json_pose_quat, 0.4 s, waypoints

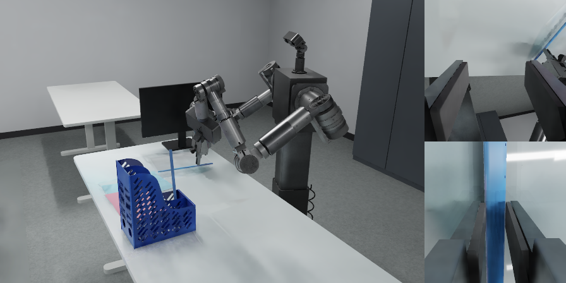R 472 -206 42, 12 3 -99, 27 -96 0, 11. L 473 284 338, -12 -53 -84, 65 -69 34, 34. Camera 615 1835 913, -10 -93 -34, -99 11 0
{"right": {"position": [0.472, -0.206, 0.042], "rotation": [0.008, -0.989, -0.133, -0.064], "gripper": 0.011}, "left": {"position": [0.473, 0.284, 0.338], "rotation": [0.238, 0.906, 0.318, -0.149], "gripper": 0.034}}

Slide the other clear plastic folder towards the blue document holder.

{"right": {"position": [0.455, -0.196, 0.080], "rotation": [0.012, -0.988, -0.135, -0.071], "gripper": 0.000}}
